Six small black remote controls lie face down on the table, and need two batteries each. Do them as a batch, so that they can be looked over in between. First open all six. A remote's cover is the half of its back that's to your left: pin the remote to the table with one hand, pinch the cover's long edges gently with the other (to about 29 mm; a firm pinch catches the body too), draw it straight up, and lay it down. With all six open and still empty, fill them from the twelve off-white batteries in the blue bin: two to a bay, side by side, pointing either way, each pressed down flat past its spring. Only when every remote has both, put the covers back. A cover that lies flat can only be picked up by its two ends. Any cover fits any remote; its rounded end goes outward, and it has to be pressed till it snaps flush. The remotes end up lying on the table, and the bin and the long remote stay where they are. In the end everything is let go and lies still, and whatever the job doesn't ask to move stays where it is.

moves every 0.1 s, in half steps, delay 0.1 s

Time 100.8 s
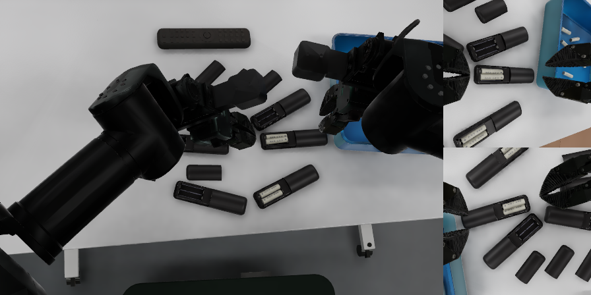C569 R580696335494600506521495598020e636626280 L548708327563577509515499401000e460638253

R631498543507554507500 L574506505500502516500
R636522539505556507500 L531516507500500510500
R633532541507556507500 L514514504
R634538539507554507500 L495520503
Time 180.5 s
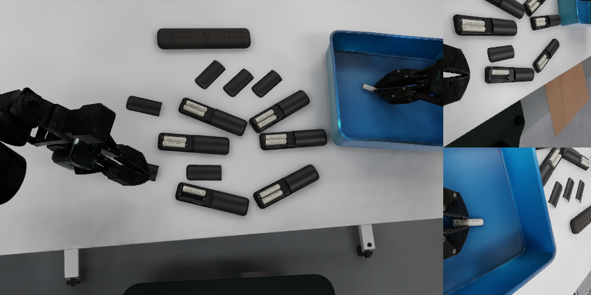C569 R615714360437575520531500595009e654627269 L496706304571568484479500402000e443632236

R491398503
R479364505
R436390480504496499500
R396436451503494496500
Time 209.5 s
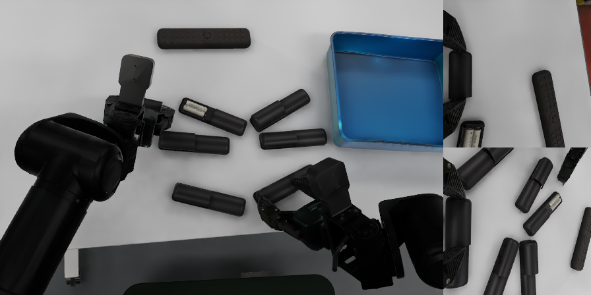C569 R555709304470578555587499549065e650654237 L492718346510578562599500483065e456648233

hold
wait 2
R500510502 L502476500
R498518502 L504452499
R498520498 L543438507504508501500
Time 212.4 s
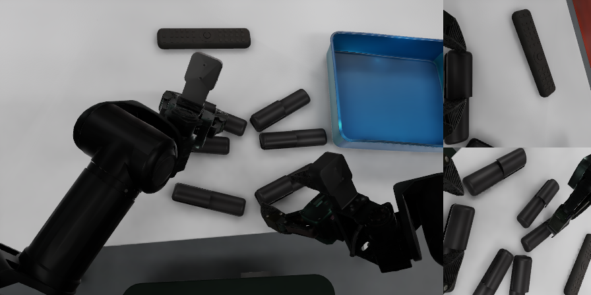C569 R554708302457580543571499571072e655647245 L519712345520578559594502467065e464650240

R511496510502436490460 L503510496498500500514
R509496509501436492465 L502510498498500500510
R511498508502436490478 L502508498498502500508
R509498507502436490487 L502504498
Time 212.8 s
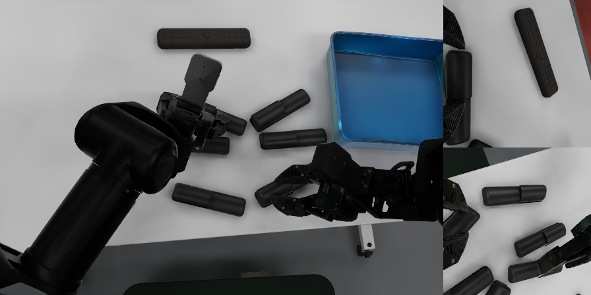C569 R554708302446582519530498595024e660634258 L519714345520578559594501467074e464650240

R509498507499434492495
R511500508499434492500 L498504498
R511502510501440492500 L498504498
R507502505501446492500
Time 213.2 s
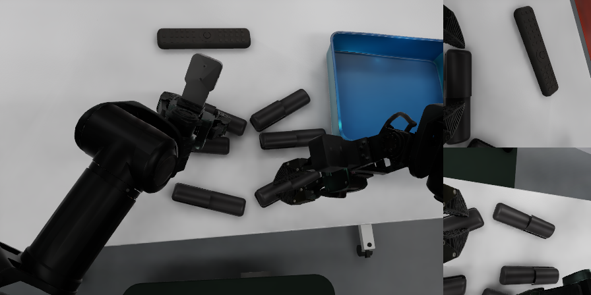C569 R555708302448585489477498597016e657624269 L519714345520579559594501466075e464650240

R507502505501454492500
R503500505499460494500e470498524
R501500504498478498500e482506509
hold
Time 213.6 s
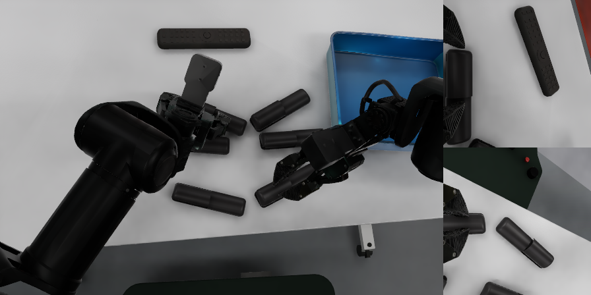C569 R556708303456587476452500588016e652621274 L519714345520579558594501466075e464650240

R503502496
R503502496
hold
hold
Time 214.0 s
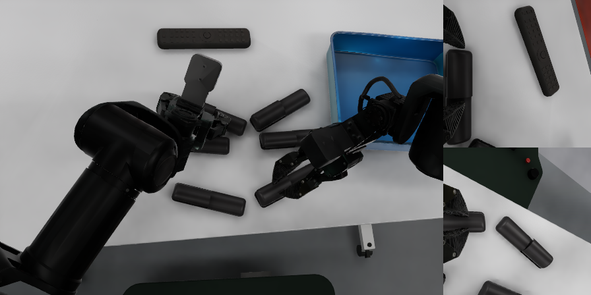C569 R556708302456587476452500587016e652622275 L519714345520579558594501466075e464650240

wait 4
R500508498 L498476500
R500516498 L496450499500504500500
R500520498 L497456506499530504500
R498518500 L497480506499552508500
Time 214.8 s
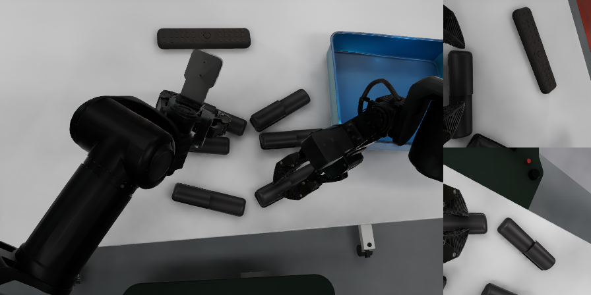C569 R557710302457587476452500587016e652623274 L520709344526579555590500457075e461646243

R500518498 L487494506498560514460
R503520496 L487494504498564514460
R509524495 L489494506496564514460
R515530492 L487494506496564514467
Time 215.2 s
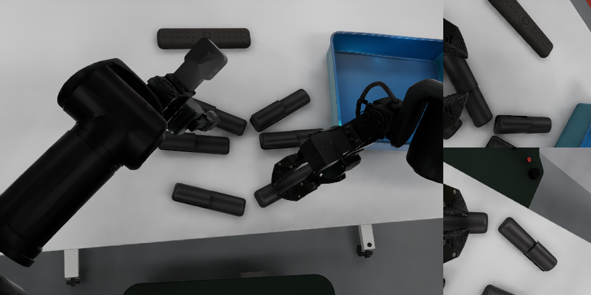C569 R557712302456586476451499587016e652623274 L520708343541583539566503425043e454634251

R513522494 L491494507498564514479
R513520494 L491496507498564514488
R505506497 L495498505496564512495
R496492499 L495498505496564512500
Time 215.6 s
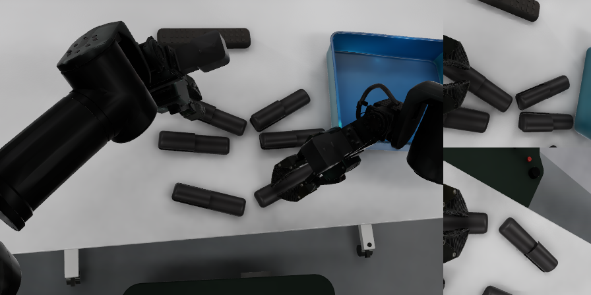C569 R557712302455586476451499587016e652624274 L519708342547587515522504403017e455624260

R499478520499510496500 L495498505496558512500
R501464543500518498500 L499498506496554512500
R505472596502536500500 L501498506497546508500
R511490635504550501500 L501498506497540506500
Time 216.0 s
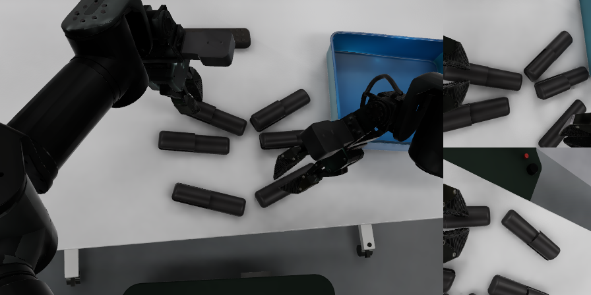C569 R557709308455587479460501592016e651622275 L518708342541591493480501402016e465621269

R510500619502544500500 L499500506499522504500
R503500582500532502500e475516506 L503500505
R500500540500516500500e486514502 L504500501
R498500514
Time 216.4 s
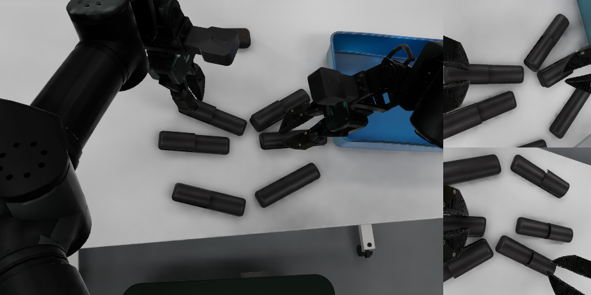C569 R560708329451587493486500599016e648623276 L517708342538592486467500406016e472620273

R494500499
R496500497
hold
hold
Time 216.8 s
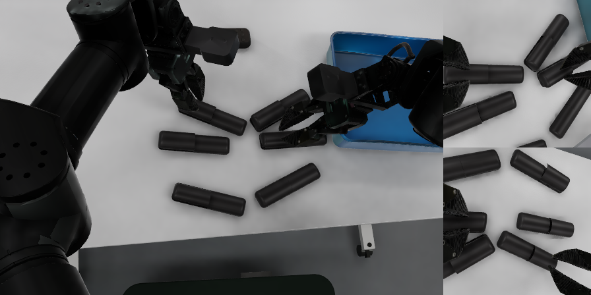C569 R559708329451587494487500599016e647624276 L518708342538592487467500406016e473621274

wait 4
R500508502 L500508500
R498516502 L500516500
R500520500 L498520498
R502520498 L498518498
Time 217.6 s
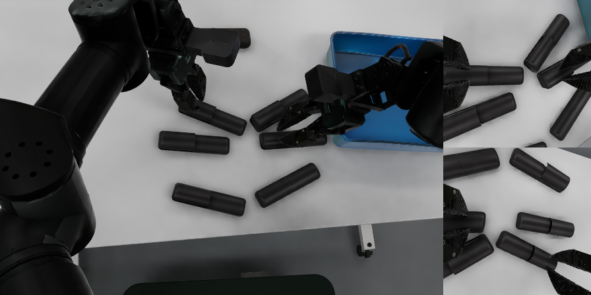C569 R559710329451587494487500599016e646625276 L518710343538592487466500406016e474621274

R506520499 L496518497
R509520497 L495520493
R513526494 L492526489
R518532491 L488532484
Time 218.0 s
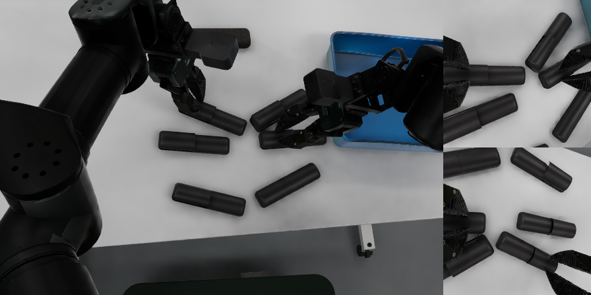C569 R558712329450586494487499599016e646626276 L518712343538591487466501406016e475622274

R518526491 L488522486
R518522491 L488520486
R511508496 L495506493
R502492500 L500492500
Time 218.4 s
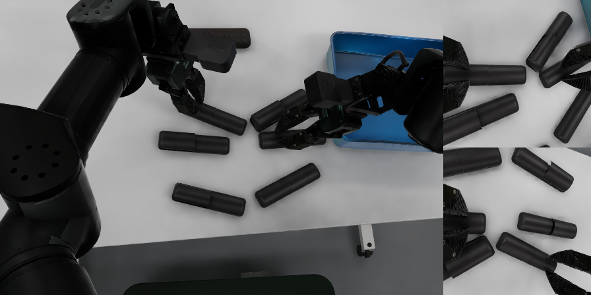C569 R558712329449586495486498599016e646626275 L518712343539591488466502406016e474622273

R501482504499496494500 L494478489496492501500
R498472510501490496500 L487466478498486498500
R489476529506472489500 L466472444500472490500
R487486543507456481500 L449488413498460486500
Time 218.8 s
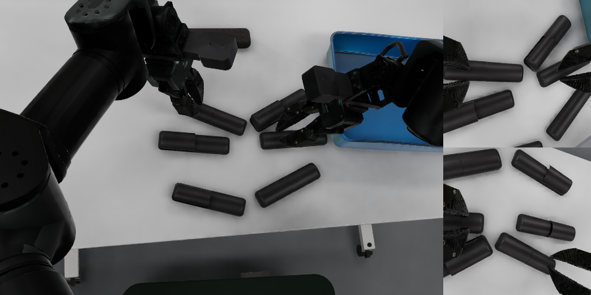C569 R558709330454588491480500598016e643624278 L517708340541591490475501403016e466621269

R482492550509454479500 L445504412496466489500
R487498555509458479500 L460504433495474491500
R492500541507468483500 L483500467499486494500
R495500532506478489500 L490502486
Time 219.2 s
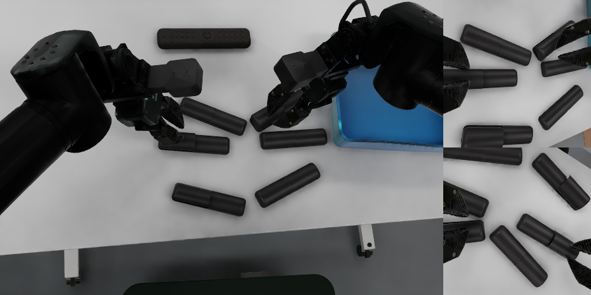C569 R555708338470594483451499587016e627620286 L509707326549587498496500400016e447620254

R503500519503490494500
R505500509
R504498503
hold
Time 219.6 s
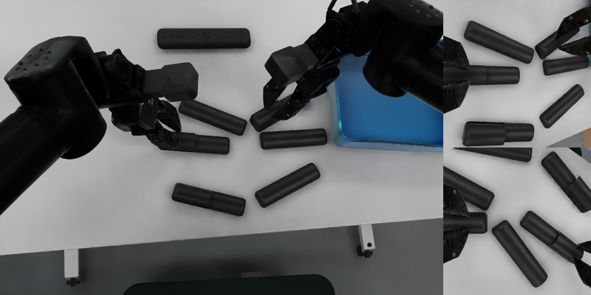C569 R554708341474595483445500583016e620618287 L509708325549587499497500400016e445620252

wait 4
R502508500 L500508500
R502516500 L500516498
R502522500 L498520498
R500520498 L498520500
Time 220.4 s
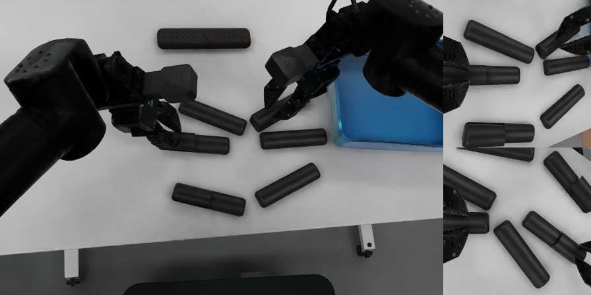C569 R555710341474595483445500583016e620619287 L509709325550587499497500400016e446621252

R501520496 L496520497
R503522494 L495522493
R507526491 L492526489
R512532488 L488532484
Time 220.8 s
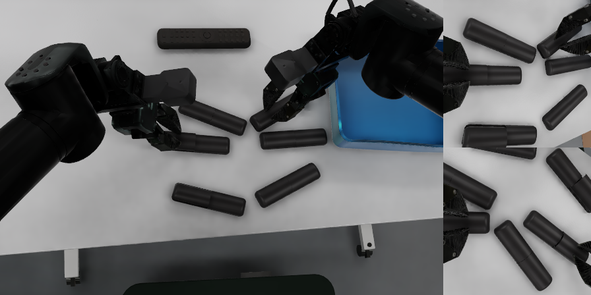C569 R555712341474595484444499583016e619620287 L509711325550586500497501400016e446622252

R510524487 L490524486
R510522487 L490520486
R503508494 L495506495
R498492500 L502490502
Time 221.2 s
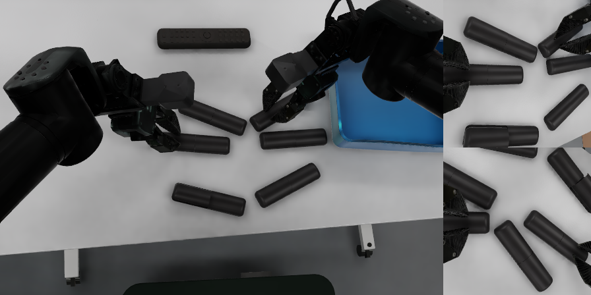C569 R555713341473595484444498583016e620620287 L509712325551586500497502400016e446622251

R506478499498500498540 L507476479495504503500
R516466500500500500540 L515464458498510502500
R541456506500500500540 L526476413500518500500
R562452508500500500527 L534492376500524500500
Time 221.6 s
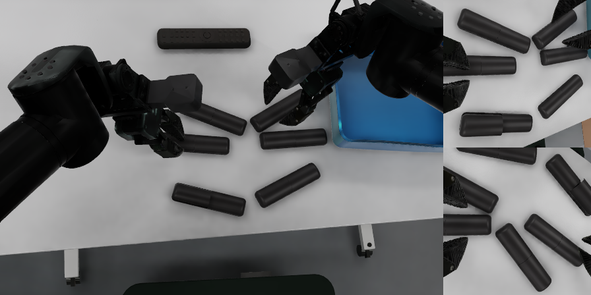C569 R559707341475595483444500583054e624618287 L512707317550587496491501400016e443620249

R555460509500502500516 L528506383498520502500
R541470506500502500508 L519506414498514502500
R518486503 L508502459500508500500
R508494503 L502502484
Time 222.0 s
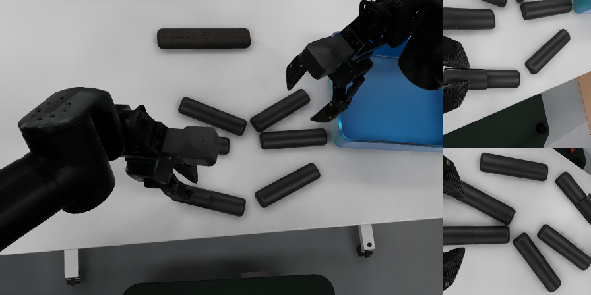C569 R567702342475595483444500583069e631615287 L516707300549587490480500402016e438618242

hold
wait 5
L500510500
L500516500
L500520500
